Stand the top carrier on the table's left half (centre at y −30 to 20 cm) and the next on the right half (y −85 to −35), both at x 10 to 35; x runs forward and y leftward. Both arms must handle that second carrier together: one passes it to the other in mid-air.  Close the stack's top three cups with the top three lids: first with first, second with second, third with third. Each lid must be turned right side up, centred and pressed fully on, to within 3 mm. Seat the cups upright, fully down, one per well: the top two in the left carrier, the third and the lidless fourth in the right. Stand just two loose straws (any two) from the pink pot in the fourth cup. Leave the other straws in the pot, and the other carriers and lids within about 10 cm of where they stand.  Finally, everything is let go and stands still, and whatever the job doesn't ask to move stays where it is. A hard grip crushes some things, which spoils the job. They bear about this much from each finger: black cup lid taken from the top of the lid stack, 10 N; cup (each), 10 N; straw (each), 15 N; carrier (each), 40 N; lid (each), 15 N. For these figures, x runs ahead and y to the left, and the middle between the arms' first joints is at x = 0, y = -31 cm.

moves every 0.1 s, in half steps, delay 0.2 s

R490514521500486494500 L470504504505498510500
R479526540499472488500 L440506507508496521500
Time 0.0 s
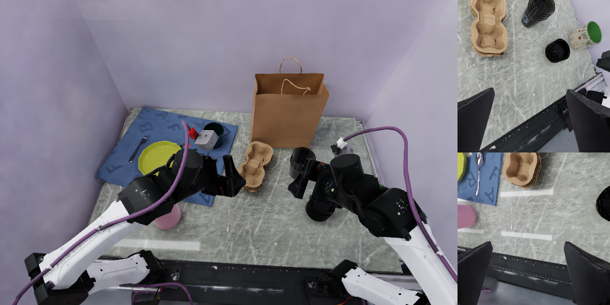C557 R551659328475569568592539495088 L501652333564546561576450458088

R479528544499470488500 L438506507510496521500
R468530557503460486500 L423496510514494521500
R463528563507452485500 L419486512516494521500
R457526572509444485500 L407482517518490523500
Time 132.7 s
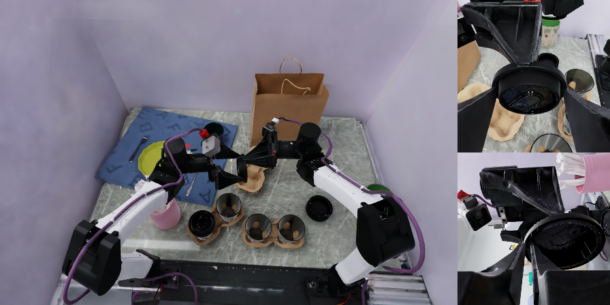C557 R509658352400502506502599490009 L509663348600501509509496400078

hold
hold
L500502500500500500506
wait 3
R500500500500500500518
R500500500500500500518
R500500500500500500514
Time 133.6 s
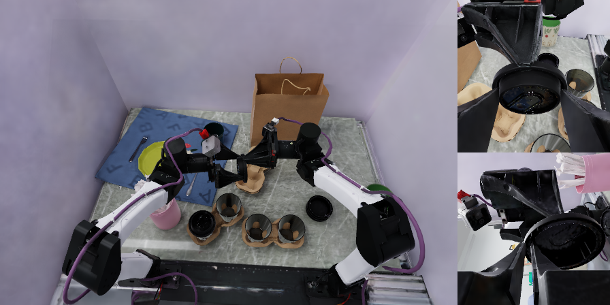C557 R509658352400502506502599490011 L509663348600501509509496400073

hold
L498504498
L498504498
L500504498
L500504498
R524500498 L500504498
R548498496 L498504498
R572504494502502496500 L500504498
R585510487501500492500 L500504498
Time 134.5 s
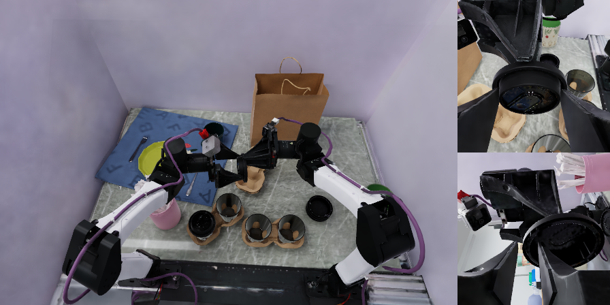C557 R510658353400502506502599490026 L509663348600500509509496400073

R578532478500496476500 L498514494493496517500
R568554471499492462500 L495524492486490531500
R560570469498492450500 L493528491483486543500
R559578463498492444500 L491520489488486547500
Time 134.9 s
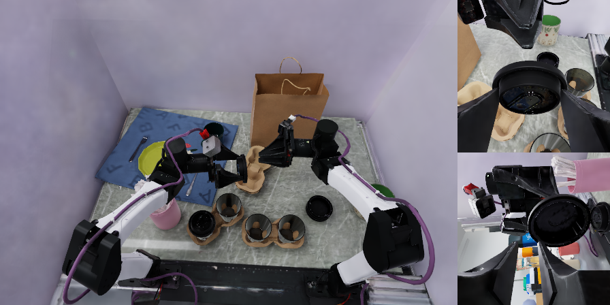C557 R522658354401507511506600493026 L509665348599504510510493401073

R565594463495494436500 L487526487486486551500
R571610464493496430500 L483540485482484556500
R573620464488496429500 L481544485480484558500
R573616460488496429500 L481550487480484558500
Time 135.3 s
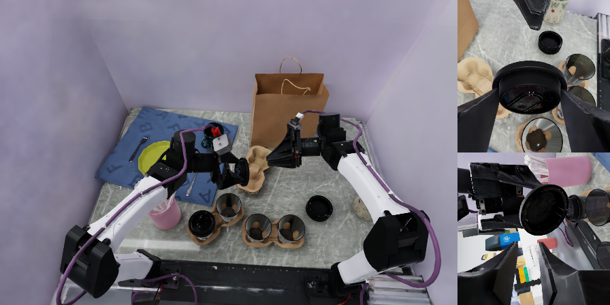C557 R530663353406531512531595500026 L509667347595528516520488403073

R569604462489496433500 L479554488478484558500
R568592469493496436500 L477552488478484558500
R568586477495498438500 L477544488480484558500
R569582481497500438500 L477540488482484558500
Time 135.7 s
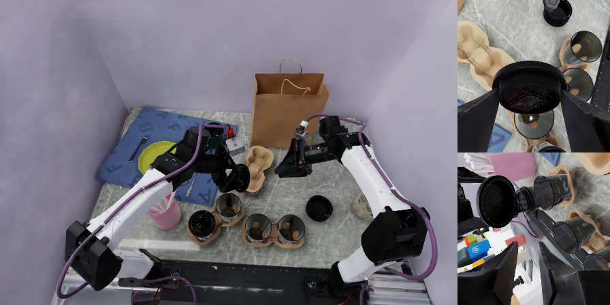C557 R538675349418557511557582500026 L508673345585550518529484406073

R569578483497500438500 L477538486482484556500
R569578479499500438500 L475538486480484556500
R568576475499500438500 L473536486480482554500
R566578469497500438500 L473534486478482554500
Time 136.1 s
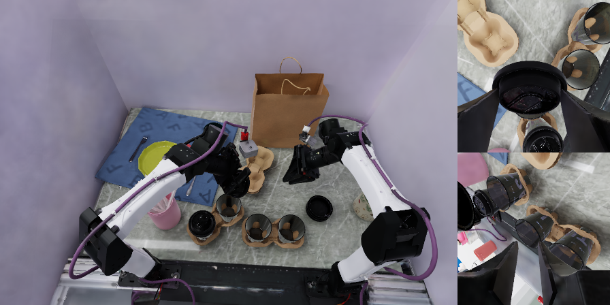C557 R548687348441579514580560501026 L507679343564575517540486409073

R566572471499500438500 L473534482478482554500
R566570475501500440500 L472532480478482554500
R569570479503500440500 L472532478478482556500
R569570485505500439500 L470532478478482556500
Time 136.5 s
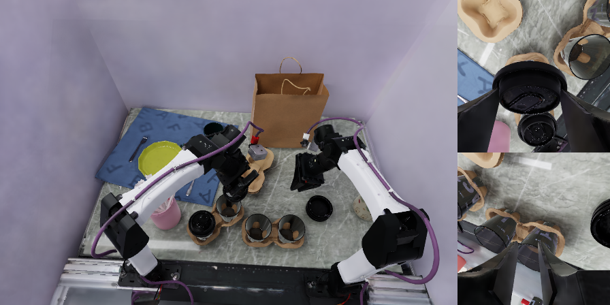C557 R557697344465593513594535501026 L506685342542590513550489414073

R566570493508500447500 L472530480480480554500
R558566499511500455500 L470528480482482548500
R550558504511500465500 L470520480485484541500
R538546503508500477500 L473518482488488531500
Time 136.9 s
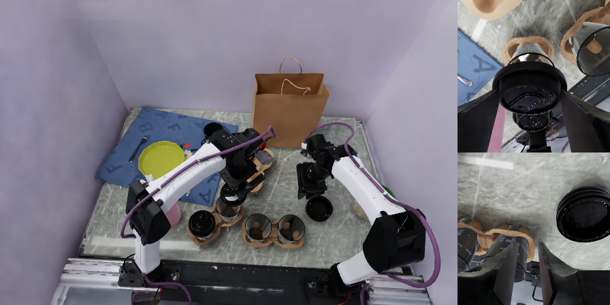C557 R564706342487598514599513502026 L505691341521597507557493418073

R528536502507500485500 L477516484492492523500
R522530498503500492500 L481514487493494517500
R520526494 L485514489495496514500
R517524493 L487518489493498513500
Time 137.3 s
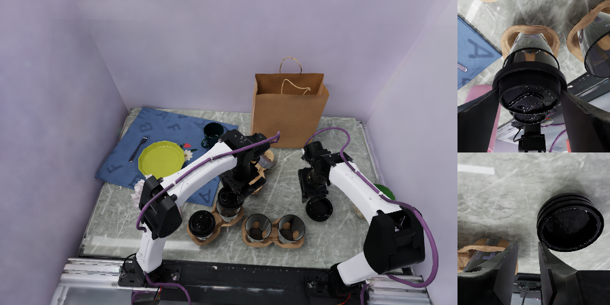C557 R569712342497599516600502503026 L504694340508600503562498422073

R519524490 L489520487493498513500
R519522490 L489522487493500513500
R519522490498502496500 L487524487493500513500
R515518493 L487520487493500513500
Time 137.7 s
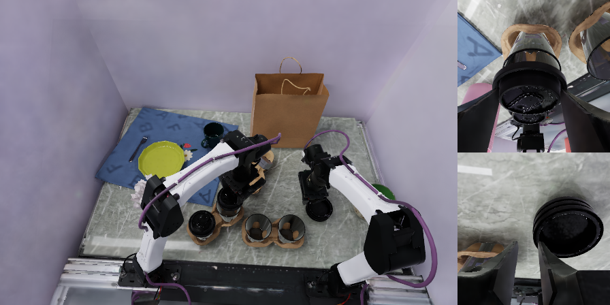C557 R570716341498599517600501504026 L503696340505600503564499423073

R513514491 L489516489493500511500
R511512491 L489510491495500508500
R511512489 L491508491494500506500
R511512489 L491506491496500506500
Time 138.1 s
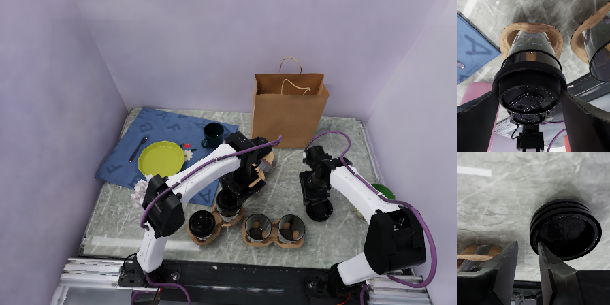C557 R571717342498598518600501504026 L503698339503600502564499423073

R511512489 L491506491496500506500
R509508489 L491506491496500506500
R506504496 L491504493496500506500
L492504495496500504500
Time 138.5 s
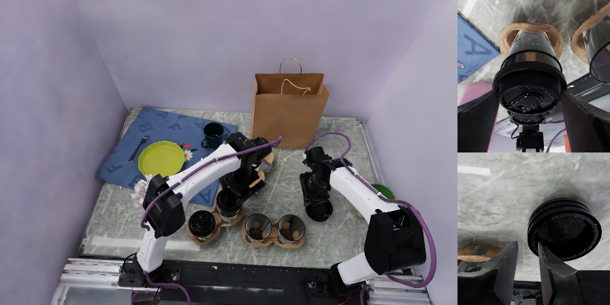C557 R572718341499599516600500504026 L503698339502600501564500423073

L494502496
hold
hold
hold
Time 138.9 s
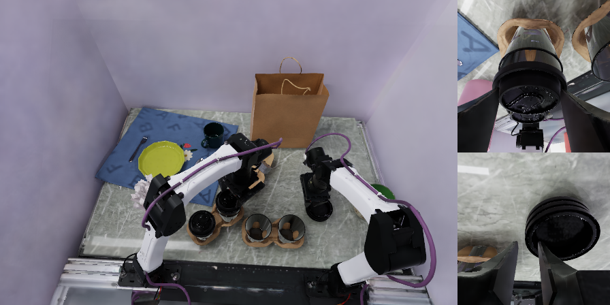C557 R573718341500599516600500503026 L502699338500600500564500423073

hold
L500512500
L500522500
L502524500
L508510505504500494500
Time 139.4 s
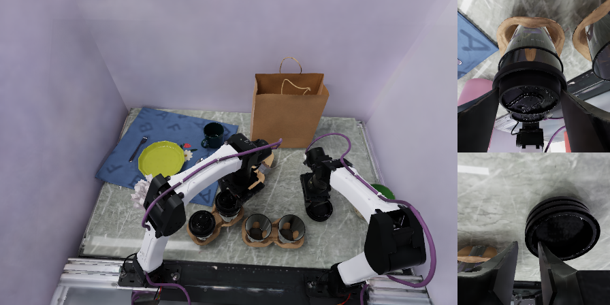C557 R573718341500599516600500503026 L501700338499600499564500423073

L513500509505500490500
L513494509505500490500
L511492507505500492500
L511490507505500492500
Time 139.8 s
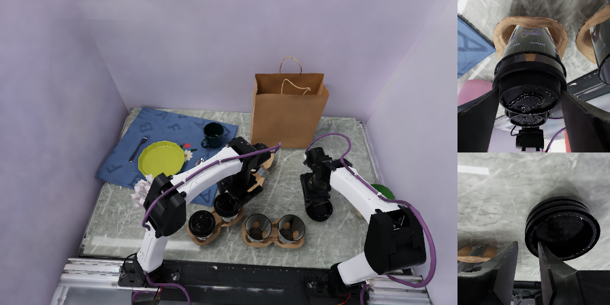C557 R573718341500599516600500503026 L500703337497600497564500423073

L509490507505500492500
L508490505503500492500
L504490504504500494500
L504492504
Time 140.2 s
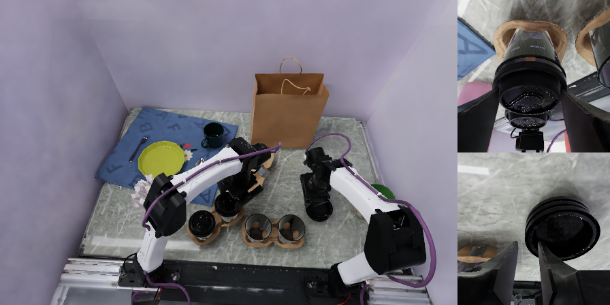C557 R573718341500599516600500503026 L501704338499600499564500423073

L504498502
L502504502
L500510502
L500512500
